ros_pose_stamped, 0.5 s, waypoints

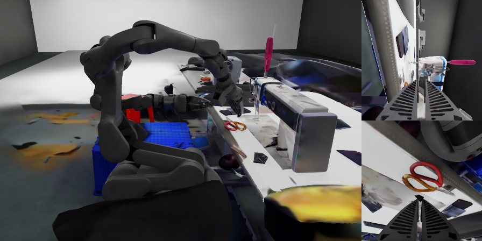R 653 -37 74, 39 44 -81, -76 65 0, 7. L 493 84 76, 99 -11 1, -1 0 100, 15. Camera 518 -1419 529, -11 93 -34, 99 11 0
right_pose: {position: {x: 0.6527, y: -0.0367, z: 0.0745}, orientation: {x: -0.396, y: 0.864, z: 0.128, w: 0.281}}
right_gripper: {position: 0.0071}
left_pose: {position: {x: 0.4928, y: 0.0839, z: 0.0764}, orientation: {x: 0.526, y: 0.470, z: 0.472, w: 0.529}}
left_gripper: {position: 0.0151}

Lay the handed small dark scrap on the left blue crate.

right_pose: {position: {x: 0.6400, y: -0.0155, z: 0.0817}, orientation: {x: -0.356, y: 0.881, z: 0.115, w: 0.289}}
right_gripper: {position: 0.0029}
left_pose: {position: {x: 0.5112, y: 0.0658, z: 0.0757}, orientation: {x: 0.527, y: 0.470, z: 0.471, w: 0.529}}
left_gripper: {position: 0.0160}
